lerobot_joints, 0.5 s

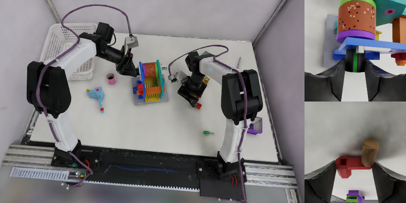R joints 19 118 84 -59 -4 -43, 326 -208 18, -8 4 -100, 88 -47 -9, 64. L joints -13 110 89 -47 54 41, 374 92 153, 6 -84 -53, -92 -25 29, 32. Camera -122 -14 829, 46 2 -89, 7 -100 1
{"right_j1.pos": 19.0, "right_j2.pos": 118.1, "right_j3.pos": 83.5, "right_j4.pos": -58.9, "right_j5.pos": -3.6, "right_j6.pos": -43.4, "right_grip.pos": 75, "left_j1.pos": -13.3, "left_j2.pos": 110.0, "left_j3.pos": 89.4, "left_j4.pos": -46.9, "left_j5.pos": 53.6, "left_j6.pos": 41.2, "left_grip.pos": 38}

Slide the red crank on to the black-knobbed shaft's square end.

{"right_j1.pos": 19.0, "right_j2.pos": 115.4, "right_j3.pos": 88.7, "right_j4.pos": -66.8, "right_j5.pos": -3.5, "right_j6.pos": -43.4, "right_grip.pos": 27, "left_j1.pos": -13.3, "left_j2.pos": 109.6, "left_j3.pos": 88.7, "left_j4.pos": -45.5, "left_j5.pos": 54.9, "left_j6.pos": 41.2, "left_grip.pos": 0}
